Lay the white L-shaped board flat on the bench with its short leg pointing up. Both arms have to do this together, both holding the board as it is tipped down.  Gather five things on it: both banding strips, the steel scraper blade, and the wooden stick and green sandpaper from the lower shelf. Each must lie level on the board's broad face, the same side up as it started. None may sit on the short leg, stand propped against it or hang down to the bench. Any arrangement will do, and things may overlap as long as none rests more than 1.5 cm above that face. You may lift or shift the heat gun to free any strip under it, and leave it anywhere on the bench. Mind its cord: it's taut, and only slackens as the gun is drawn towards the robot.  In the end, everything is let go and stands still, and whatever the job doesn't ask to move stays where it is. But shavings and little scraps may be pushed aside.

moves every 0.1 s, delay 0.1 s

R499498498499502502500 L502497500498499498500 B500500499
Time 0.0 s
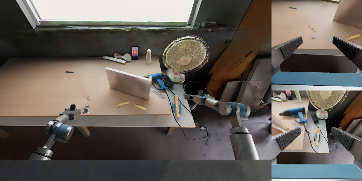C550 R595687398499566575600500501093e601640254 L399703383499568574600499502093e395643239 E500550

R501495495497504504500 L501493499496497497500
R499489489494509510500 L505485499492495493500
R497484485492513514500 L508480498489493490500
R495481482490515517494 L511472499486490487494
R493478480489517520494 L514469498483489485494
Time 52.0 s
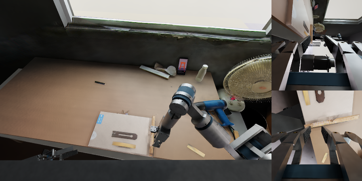C550 R530678308491600503534501594036e599626279 L423671297594500534499400502047e390635224 E500550

R567500496499508498500
R568500495498508497500
R567501495498508497500
R567501495499508497500
R566501495499508497500e542494470
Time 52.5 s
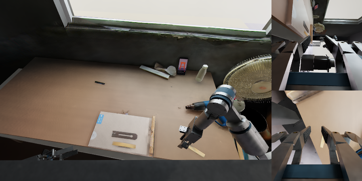C550 R564677306495600501547501588036e623626269 L423671297594500533499400502047e390635224 E500550

R564501495499507497500e539492469
R547508496499506498500
R531514497499504499500
R514513498
R505511499
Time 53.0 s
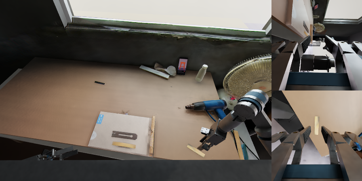C550 R589681305499600500556501583036e639623257 L423671297594500533499400502047e390635224 E500550

R500506500
hold
hold
hold
R501509500
R501517500500502500500
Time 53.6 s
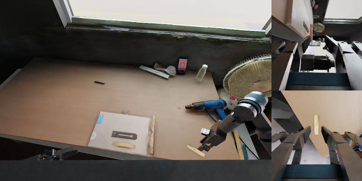C550 R589683305498600500556501583036e640623254 L423671297594500533499400502047e390635224 E500550

R500530499500503500500
R501539500500503500500
R501536499
R500529499
R500518499
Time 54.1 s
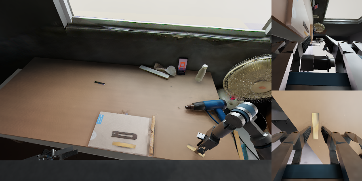C550 R589699305498600500559501581036e641624248 L423671297594500533499400502047e390635224 E500550

R500510499
R500504500
hold
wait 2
R500501500500500500495
R500501499500500500495
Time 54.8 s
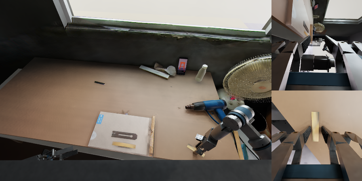C550 R589702305498600500559501581035e640625247 L423671297594500533499400502047e390635224 E500550

R500500500500500500492
R499500500500500500492
R499501499500500500495
R500501499500500500492
R500500500500500500492
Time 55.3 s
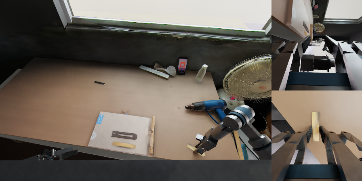C550 R590702305498600501559500581025e640625247 L423671297594500533499400502047e390635224 E500550

R500500500500500500492
R500501500500500500492
R500501499500500500495
R500500499500500500495
R500501500500500500506
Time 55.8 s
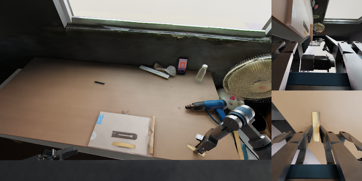C550 R590702305498600501559500581022e640625247 L423671297594500533499400502047e390635224 E500550

hold
hold
hold
R499497499
R500495499
R500484500
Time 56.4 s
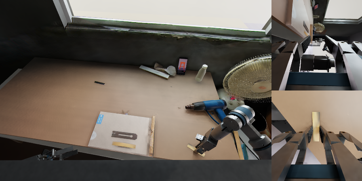C550 R590702305498600501559500580022e640625247 L423671297594500533499400502047e390635224 E500550

R500473501
R495465502500501500500
R491460502500503500500
R471471505500511500500
R454483507501517500500
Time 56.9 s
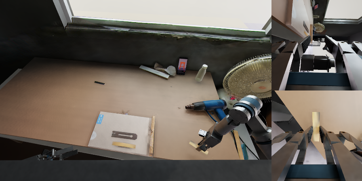C550 R586686305499600500564501577022e636625254 L423671297594500533499400502047e390635224 E500550

R440491508501520500500
R434495509500523500500
R431496509500523501500
R431496508500523501500
R432496508500524500500
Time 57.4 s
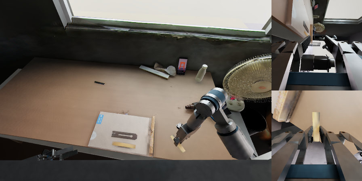C550 R555682309499600501590501544022e606631267 L423671297594500534499400502047e390635224 E500550

R432496508500524500500
R432496508501523500500
R432495508501523500500e434488501
R440502507500521500500
R448508506500518501500
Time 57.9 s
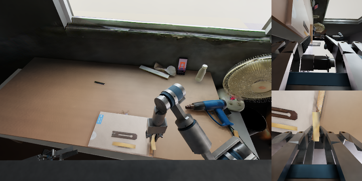C550 R520681313500600501600500500022e574629270 L423671297594500534499400502047e390635224 E500550

R470521504500510501500
R486532501500503500500
R497530500e509505500
R499523500e512504503
R501514501
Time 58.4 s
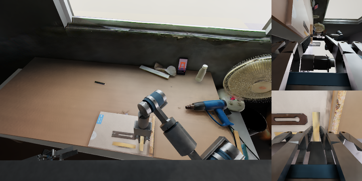C550 R509693314500600501599500486022e565627268 L423671297594500534499400502047e390635224 E500550

R501508500
R500504500500500500517
R500501500500500500517
R500500500500500500512
hold
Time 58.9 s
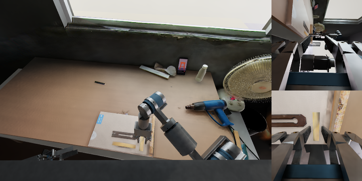C550 R509696315501600501599500486036e567627269 L423671297594500534499400502047e390635224 E500550

hold
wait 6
R500496500
R500491500
R500476500
R501462500
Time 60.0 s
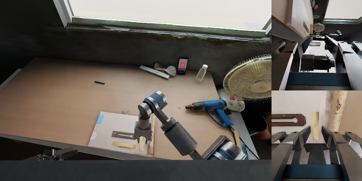C550 R510693314501600501599499486037e568627269 L423671297594500534499400502047e390635224 E500550

R516465501502500500500e513498514
R531474502503501500500e526504512
R551489504503501499506
R561498504504501499506
R567502503504502499507
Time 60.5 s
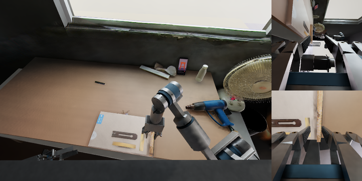C550 R524679316501600506599500485040e578628273 L423671297594500534499400502047e390635224 E500550

R566502503504502499500
R567502503504502499506
R567502503504502499500
R567502502504502498506
R567502502504502498500e547501472
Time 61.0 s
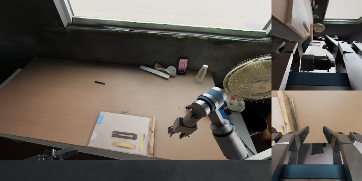C550 R559680317503599513598500482048e605632264 L423671297594500533499400502047e390635224 E500550

R567501503504502499506e547498469
R567501502504502499500
R567501502504502499506
R567502502504502499500
R567502502504502499506
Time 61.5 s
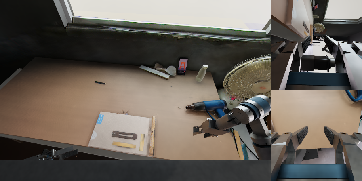C550 R594680319504598520598500480055e631629248 L423671297594500533499400502047e390635224 E500550

R567501502504502498500
R567501502504502498506
R567501502504501499500
R566501502504501499506
R566501502504502499500e523472464
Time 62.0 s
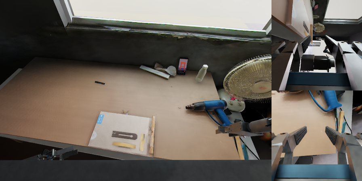C550 R628680321507596528597500478062e651616229 L423671297594500533499400502047e390635224 E500550

R566501501504502499506e518473467
R566501501504502499500
R565501501504502499506
R565501501504502499500
R564502502504502499506
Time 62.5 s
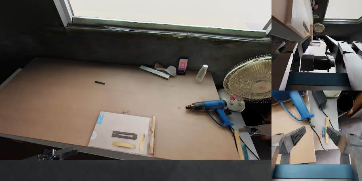C550 R663680323509593536597500475069e661603214 L423671297594500533499400502047e390635224 E500550

R563504502504502499500
R548520501503502500500
R533535500502502500500
R516551500
R508561500
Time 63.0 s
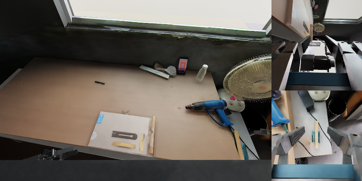C550 R688691323512591540596500473073e660602212 L424671297594500533499400502047e390635224 E500550

R503562500
R503558501
R501547502
R499538502
R499525502
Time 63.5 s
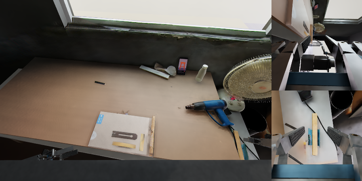C550 R691720323512591540596500472073e651614218 L423671297594500533499400502047e390635224 E500550

R499516501
R500507501
R500502500
hold
hold
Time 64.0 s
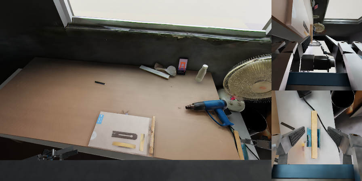C550 R691725323512591540596500472073e649617221 L423671297594500533499400502047e390635224 E500550

hold
R499508501
R499515502
R498524502
R498530502
R498530502
R499526502
